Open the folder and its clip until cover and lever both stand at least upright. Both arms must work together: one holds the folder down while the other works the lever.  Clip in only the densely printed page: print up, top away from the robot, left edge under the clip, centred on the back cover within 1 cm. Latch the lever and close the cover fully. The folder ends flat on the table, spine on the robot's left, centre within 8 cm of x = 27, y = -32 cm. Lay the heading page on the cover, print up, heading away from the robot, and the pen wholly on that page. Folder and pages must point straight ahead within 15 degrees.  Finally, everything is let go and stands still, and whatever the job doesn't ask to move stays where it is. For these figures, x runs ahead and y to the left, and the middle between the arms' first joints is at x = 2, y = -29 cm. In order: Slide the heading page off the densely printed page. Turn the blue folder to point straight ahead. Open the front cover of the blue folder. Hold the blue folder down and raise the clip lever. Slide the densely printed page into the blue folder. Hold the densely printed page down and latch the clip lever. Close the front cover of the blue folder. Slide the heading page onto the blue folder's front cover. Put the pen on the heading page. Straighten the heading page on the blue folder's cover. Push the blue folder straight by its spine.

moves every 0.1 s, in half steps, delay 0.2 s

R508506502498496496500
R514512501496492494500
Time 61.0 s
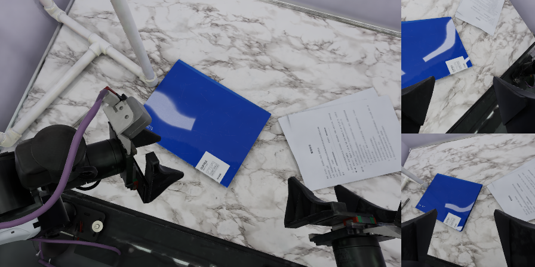C576 R549616258500531595594533490091 L487628272583542536553463423091

R532526502489480485492
R536536502483468477492
R538544502478454471490
R528550501476440469495
R518548501476430469491
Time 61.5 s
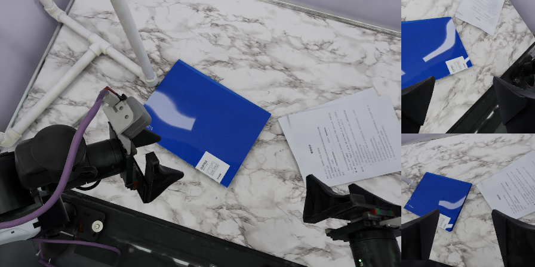C576 R561621259504539592596525485083 L487628272583542536553463423091

R516540501480426469494
R516526501484424469491
R524516503488426467495
R532514502490430464491
R536520502490432464494
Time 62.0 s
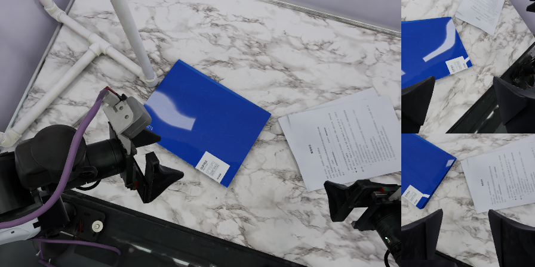C576 R571635260485560578599512510070 L487628272583542536553463423091

R540522500490434464491
R544522502488438465495
R548526504486440465492
R550528503486442467494
R556530501484444465491
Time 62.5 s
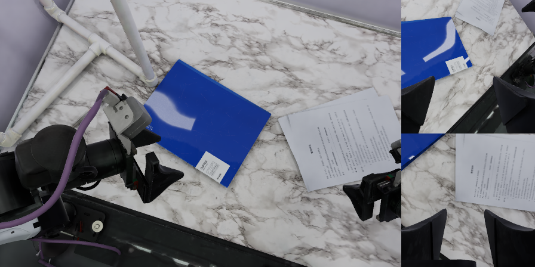C576 R582644261473574561591500541060 L487628272583542536553463423091

R562532499482446465494
R566532497480446463492
R566532497480448463495
R566532495478448463491
R568532496478448465494
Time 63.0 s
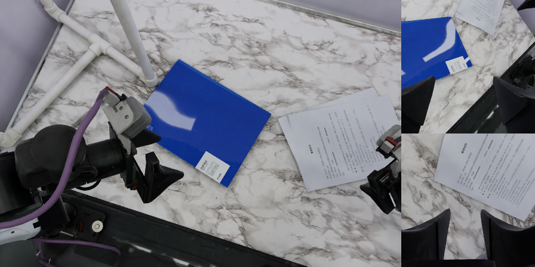C576 R593654263471586542574492567047 L487628272583542536553463423091

R570534496476450465491
R572534496476450465495
R572534496476450465491
R574532500476450465494
R566536507476450465491
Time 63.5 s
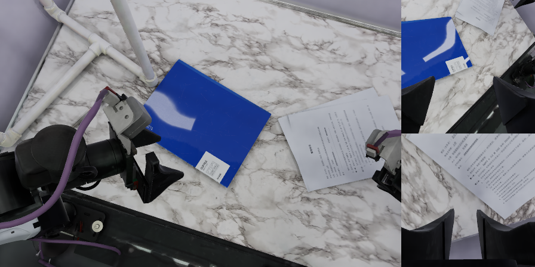C576 R606664263480596521551492585036 L487628272583542536553463423091

R557540511476452465495
R539526512483462473500
R525522519489468479500
R517518519491474482500
R511522517491478486500
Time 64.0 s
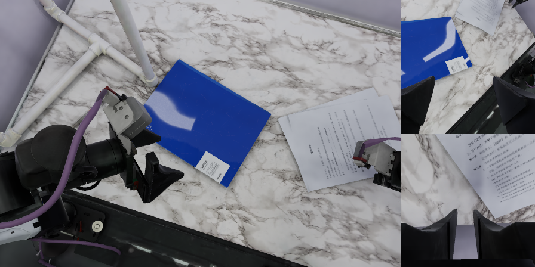C576 R615673264493600505530498595028 L487628272583542536553463423091

R505524514491482490500
R501522510492484492500
R498514504494488494500
R496514502494490496500
R494516500494490498500
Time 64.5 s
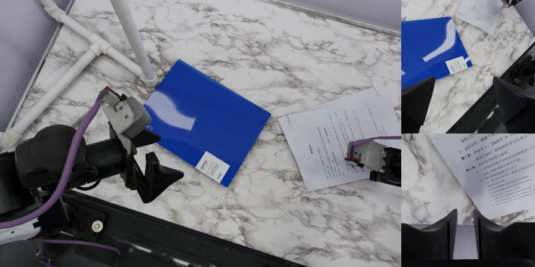C576 R617677267499600502522498598028 L487628272583542536553463423091

R492520502494492500500
R492522502494492500500
R490516501494492500500
R490510499494492500500
R490504497494492500500
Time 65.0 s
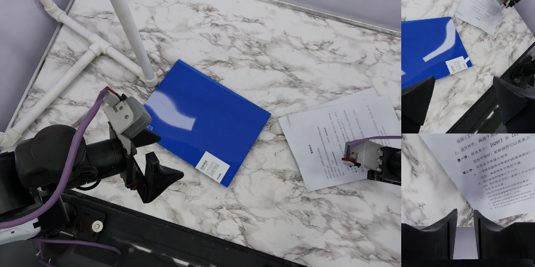C576 R618680268500600501521499598028 L487628272583542536553463423091

R490502495494494502500
R488502495494494502500
R488502495494494502500
R490502497496494502500
R492502496
R496502492
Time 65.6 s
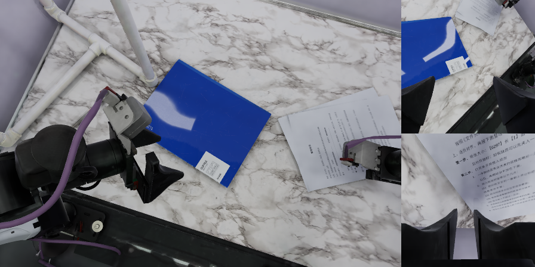C576 R617680268501600501518499598028 L487628272583542536553463423091

R496502492
R496502492
R498500494
R498500496
hold
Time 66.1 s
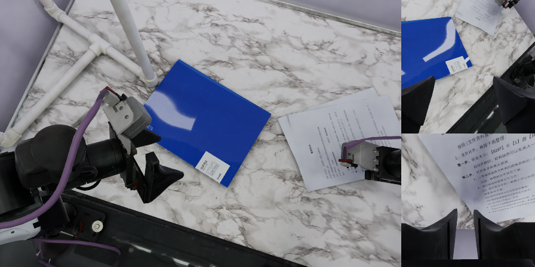C576 R617680268500600500517500599028 L487628272583542536553463423091

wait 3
R502504500
R504510502500504498500
R504512502
R506516504
R508516506
R509512510
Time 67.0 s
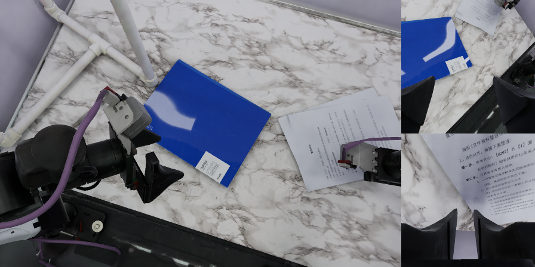C576 R616682267499600498517502599028 L487628272583542536553463423091

R509510510
R509510510
R509510510
R509512510
R509512510
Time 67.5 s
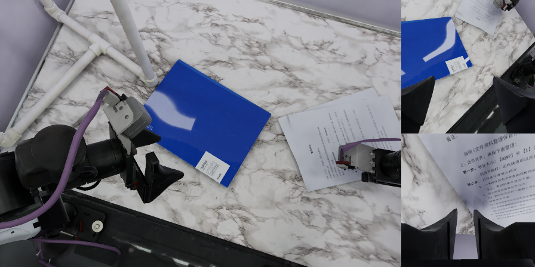C576 R616684267499600498517503599028 L487628272583542536553463423091

R509510510
R509510510
R509510512
R509512510
R509512510
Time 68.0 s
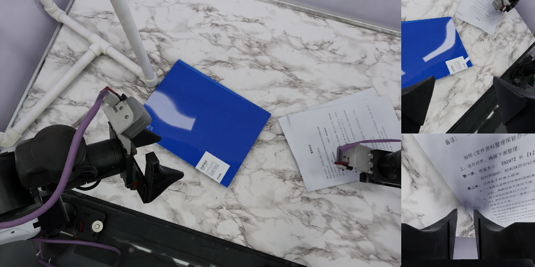C576 R616686267499600498517502599028 L487628272583542536553463423091

R509512510
R509512510
R508516508
R500500500500500500500
hold
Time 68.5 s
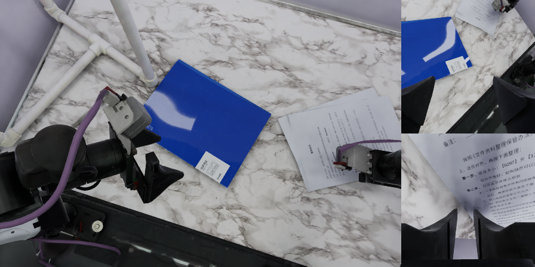C576 R616686267499600498517502599028 L487628272583542536553463423091

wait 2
R502496504
R502490504
R502486506
R500482508
R501484510
R501486512
R501492512
R503498514
R503504514
R503506514
R505506514
R505504514
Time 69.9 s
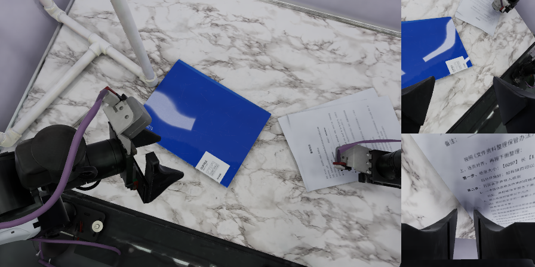C576 R616686266499600497516504599028 L487628272583542536553463423091

R505504512
R505504514
R505504512
R505504512
R505504512
R503504510
R502504508
R502504508
R502504508504502500472
R502504508504502500472
R502504504502502500483
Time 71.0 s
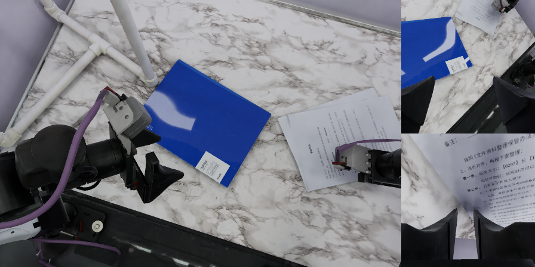C576 R616686268500600498516502599017 L487628272583542536553463423091

R500504498500502502492
R500502498500502502492
R500502498500502502492
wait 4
R498500498
R498498498
R498490500
R498480500
R498478500
R498476500
R498478500
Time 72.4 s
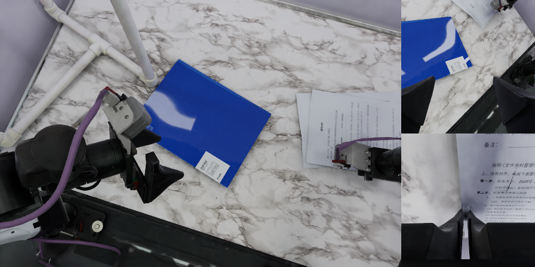C576 R617686268501600498516502599009 L487628272583542536553463423091

R498478500
R498480500
R500480500
R500480500
R500480500
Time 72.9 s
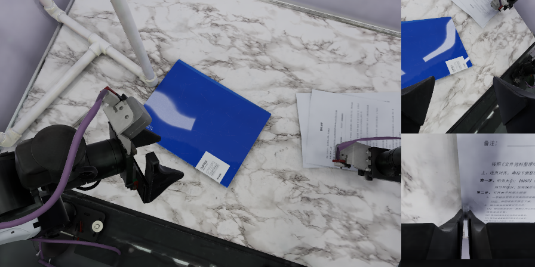C576 R616686268500600498516502599009 L487628272583542536553463423091

R502482502
R504484504
R504486506
R504488506
R504488506
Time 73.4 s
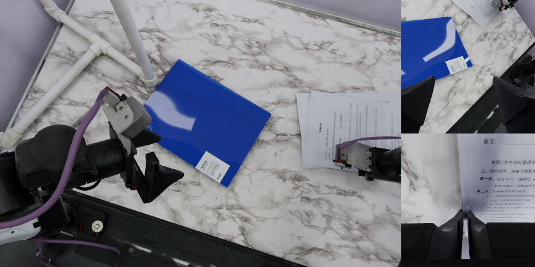C576 R616685268498600496516504599009 L487628272583542536553463423091

R504490504
R504492504
R504496504
hold
hold
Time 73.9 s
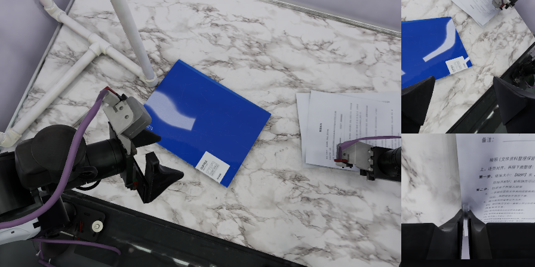C576 R616684268499600498516502599009 L487628272583542536553463423091

hold
R500502506
R501500510
R497500522
R494502532500500498492
R485508549
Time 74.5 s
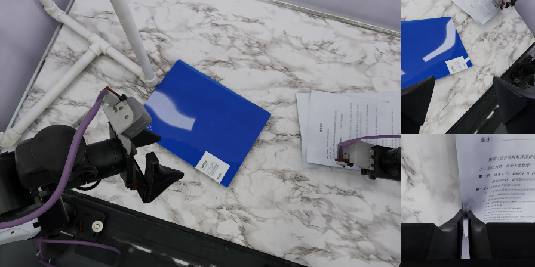C576 R617682270500600500517500599009 L487628272583542536553463423091

R473518559494496500492
R469528568490496503492
R467532568488498505492
R469530568488498505492
R469528566488500505492
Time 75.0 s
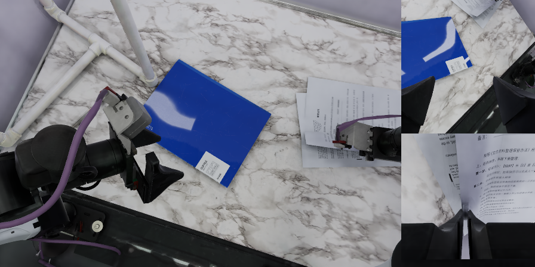C576 R615680284503600504514495599009 L487628272583542536553463423091

R469528564486498505492
R467530564486498505492
R467532562486498505492
R465536558484498505492
R466538548484500503492
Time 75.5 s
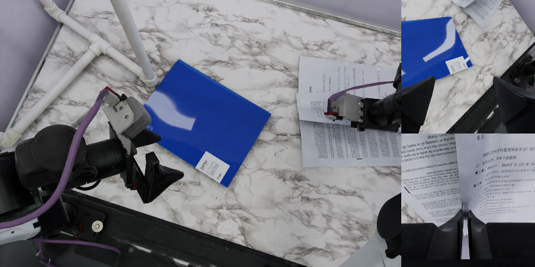C576 R612679302503600506511494599009 L487628272583542536553463423091

R470542540484500503492
R473544519482500503492
R478544509482500505492
R482542495484500503514 L498502502
R483538487484500503512 L496504502500502502500
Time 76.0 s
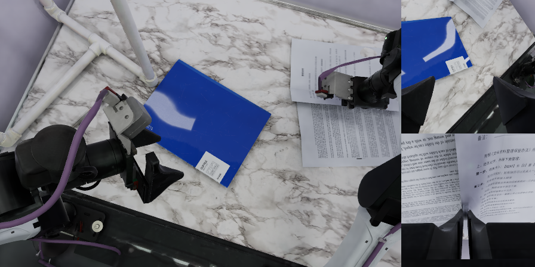C576 R609681314502600505510494599009 L487628272583542536553463423091

R485536483486500503511 L483520511501506510500
R485536485486500503500 L469534520503512518500
R485528489488500503500 L454554530503518526500
R485522489488500503500 L446568531504524534500
R487516491490500501500 L451568521502528532500
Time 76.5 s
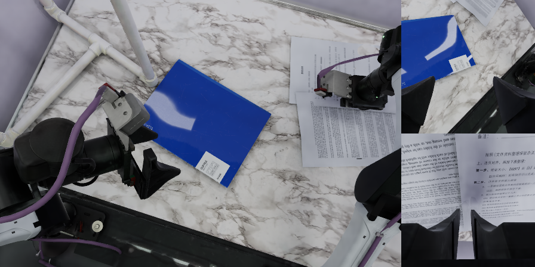C576 R609681314502600503510496599020 L485629275582545536553465423091

R483500489492500500500 L449572515502532534500
R481486485494502500500 L447570515502536534500
R479478485 L449566515502534532500
R457470482498508500500 L447564517504534532500
R437460477502512500500 L449558517504536530500
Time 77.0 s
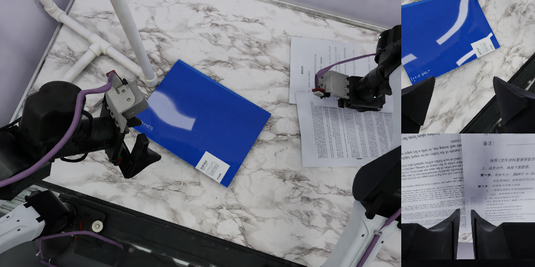C576 R607682312501600500511500599020 L474641283574560529552476418091

R427454476504514500500 L451550519505534528500
R417454490508518500500 L453546520505532526500
R414462504512520499500 L455540522505532526500
R410480503510524499500 L455536526507532524500
R432492498506520502500 L469522520505524518500
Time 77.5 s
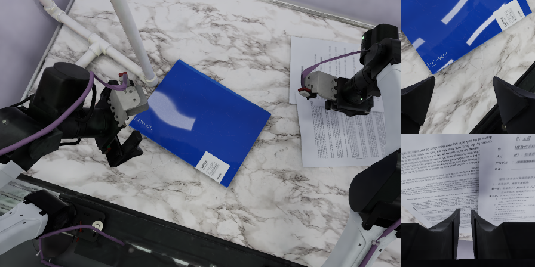C576 R595676308500600498516502599020 L464655288564575519544486411091

R430494506508520502495 L477524519505524516500
R429490514510522501495 L485526523505524518500
R415490514512526501500 L484538531505524522500
R423490512510520501500 L483532529505518520500
R419490514510520501500 L492532530507514516500
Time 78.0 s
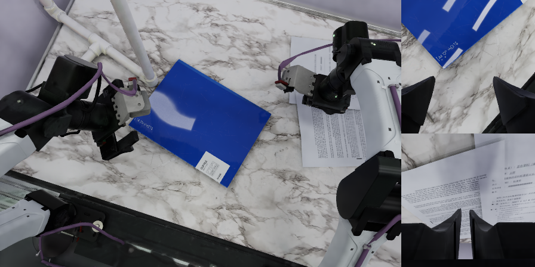C576 R580676309501600500528500596015 L459665292554583511531492405091

R423490514510522501500 L504534536509512514500
R417490516510526503500 L512544541509512514500
R429490518510520501500 L512536533507510512500
R425498526512520501500 L514524529508508506500
R429512528510522501500 L513512523508506502500
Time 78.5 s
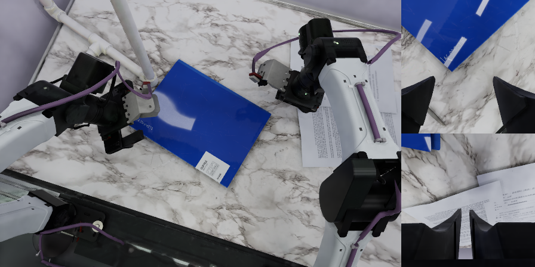C576 R564675311501600503537497593015 L457675297545589507526495403091

R431522530508524502500 L513512521506506500500
R435530529506520502500 L513514513504506502500
R445538527504518502495 L508510508
R457538522502516500495 L508504504
R467534522504514500500 L504500500
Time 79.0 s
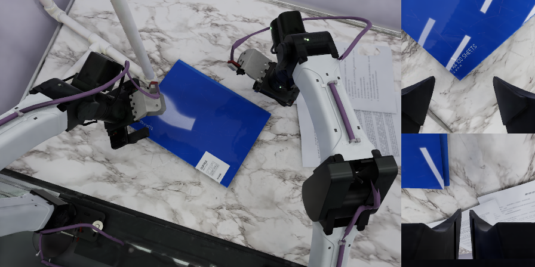C576 R551675315500600508546493589014 L459677300544589510524499403091

R473530521504512500500
R477528517502508500500 L504502496
R479526519502508500500 L502502496
R481528517502506498500 L502502496
R484526509
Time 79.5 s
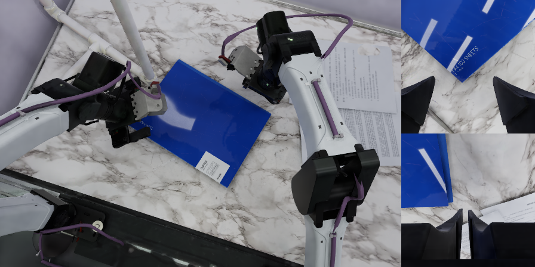C576 R547677318499600510552492585011 L459677301545589511523500403091

R484526505
R484524507500504498500
R488524509
R490522507
R494522504
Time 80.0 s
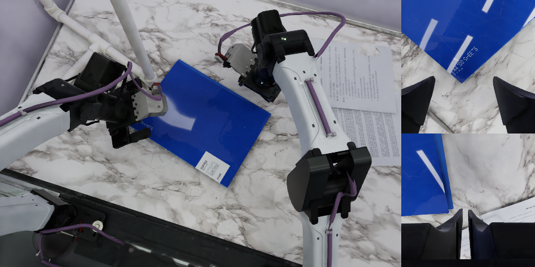C576 R545679319499599510554492584011 L459678300544589510522500403091

R494520504
R496520502
R496520502
R496518502
R496514502
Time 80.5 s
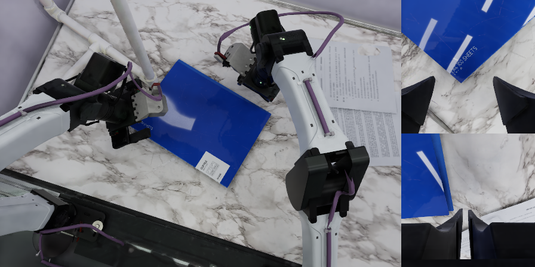C576 R544679319500599510554492584011 L459678300544589510522500403091

R498508504
R498500506 L502498502
R500498506 L502498502
L502498502
L502498502
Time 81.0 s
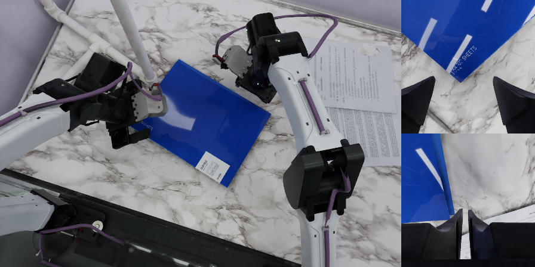C576 R544681319501600509554492584011 L459678300544589510522499403091

L502498502
L502498502
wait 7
R500502498 L504502502
R500506498 L506506504500498498500
R500510498498498500500 L511514509
R498516498496498500500 L515518513
R498520494494498500500 L519520515
R498524494494498500500 L519520515
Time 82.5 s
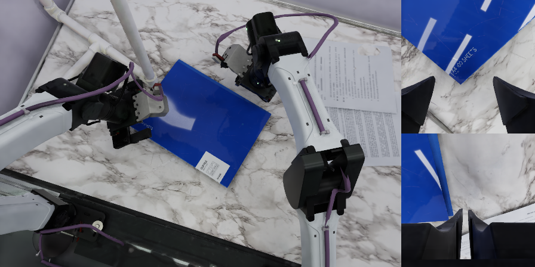C576 R544681320500599510554491584011 L460679300544590508522499402091

R496522492494498500500 L519516515502496496500
R496518492 L515514513502496496500
R493516490494498502500 L515510511502496496500
R493518488492498502500 L517506511504496496500
R495518476490502501500 L519502511
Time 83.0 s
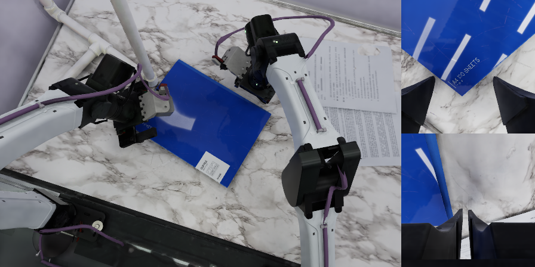C576 R544684320501600509554492584011 L462683301544590508522498402091

R498514468488504501500 L521502511
R503508450486512501500 L521500511502498498500
R510506431482520501500 L523500513502500498500
R516500417484526501500 L525500511502502498500
R521500409482530501500 L522500509502502498500
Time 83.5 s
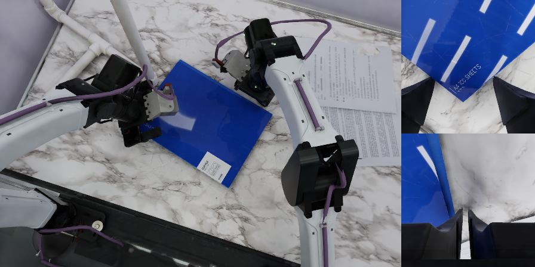C576 R544686318502600506556494583011 L465684302545589508522498402091

R500500500500500500500 L500500500500500500500
R500500500500500500500 L500500500
R496504508
R499500486494500500500
R499500486494498500500
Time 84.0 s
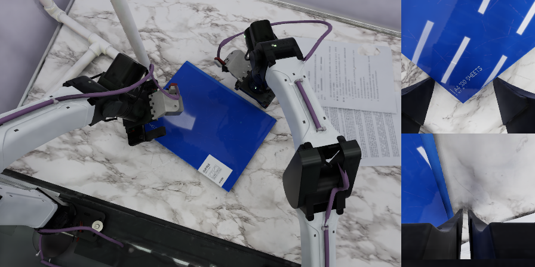C576 R544686317503600507560493580011 L467684303545589507520498402091

R499498486494498500500
R499496486494498500500
R499492484492498500500
R499488484490498501500
R497490478488496503500
R499496472484494503500
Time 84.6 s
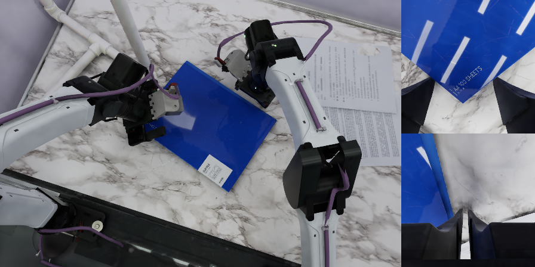C576 R544685318503600507560493580011 L467684302545589507520497402091

R502504456480496501500 L500500500502502500500
R503504448478498503500 L504500500
R510504431482506503500 L510500501502508500500
R518504415482516503500 L516500503504510500500
R523490407488524503500 L522500505504512500500
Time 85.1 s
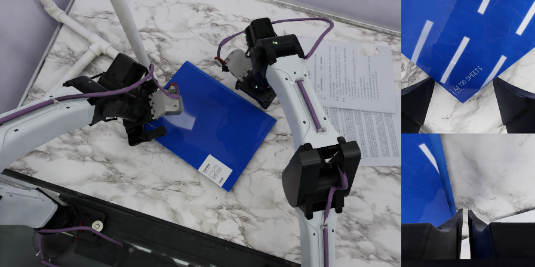C576 R545686314503600501560497580011 L467684302545589507520497402091

R500500500500500500500 L500500500500500500500
R500500500500500500500 L500500500500500500500
R488504543506494502500
R496514508
R501508486492496500500
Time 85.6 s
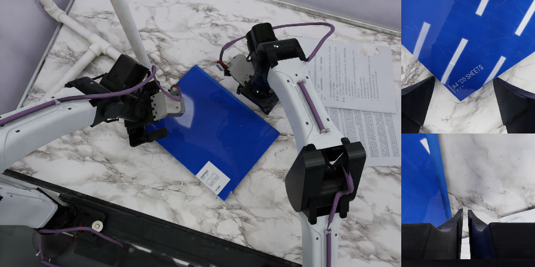C576 R545686315503600504563495578010 L468684302545589506519497402091

R501502486494496500500
R501502486494496500500
R501500486494496500500
R501498486494496500500
R501494486494496500500 L502500498
R503490486
R503488484496500500500 L504500498
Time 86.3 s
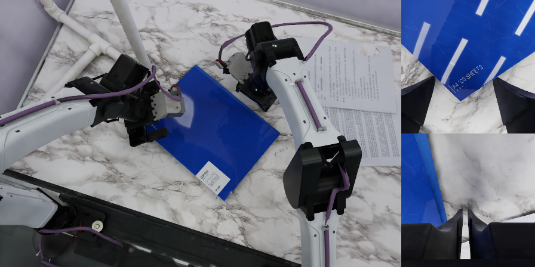C576 R545687314503600503562496578010 L468684302545589506519497402091

R505488482 L504500498
R505488484
R507486480496502500500 L504500498502502500500
R507486482496504502500 L504500498
R509486480 L506500496
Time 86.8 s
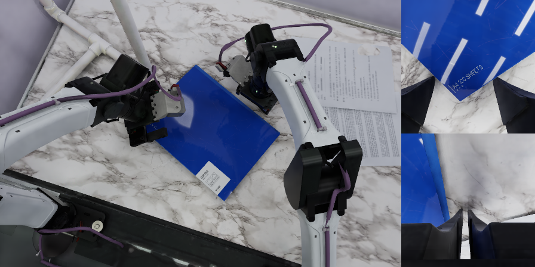C576 R545687312504600500562498579010 L468684302545589506519497402091

R511486473496506502500 L504500496
R513486471494506502500 L504500496
R509486476496506504500
R509486480498506504500
R511486475498506504500 L500500496
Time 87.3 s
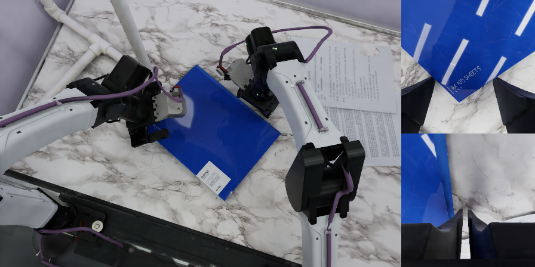C576 R546687310504600498561499579010 L470684301545589506518498402091

R511486479498506504500
R507486482500508504500 L500500498502500502500
R505486482500508504500 L500502498
R505486482500506504500
R503488482502508504500
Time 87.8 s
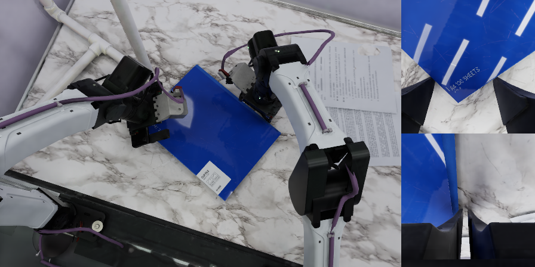C576 R547687306504600495562502578010 L470684301545589507518499402091

R501488480502508504500 L500502500
R499488480502508504500 L502500500
R499488480502510504500
R501488480502512504500 L506500502
R501488480502512504500 L504500502500502500500
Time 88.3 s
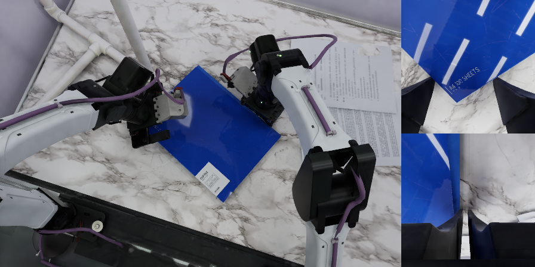C576 R548687304504600495563502578010 L470684301545589507518499402091

R503488478502512504500 L506500502
R503488478502514504500 L508500504
R503488478502514504500 L508500504500504500500
R503488480502516504500 L508500506
R503488480502516504500 L510500507
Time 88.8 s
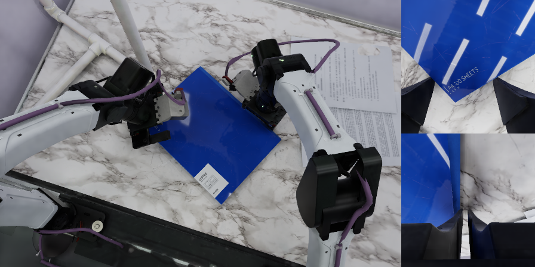C576 R549687301504600495565502576010 L470684301545589507517499401091

R503488480502516504500 L510500507
R503486478502516504500 L513500509500504498500
R503486478502516504500 L513500509
R501486482502514504500 L513500509
R501486488502512504500 L513500509500506498500
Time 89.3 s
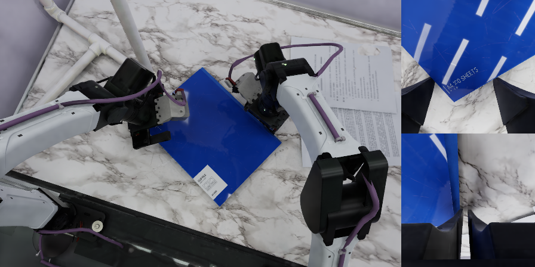C576 R549687298504600494568502573010 L470684301544589507517499401091

R500486492504510504500 L513500509
R500486492504508504500 L513498511
R498486494504508504500 L511496509
R498486494504508504500 L508494506
R496486496504506504500 L506494502
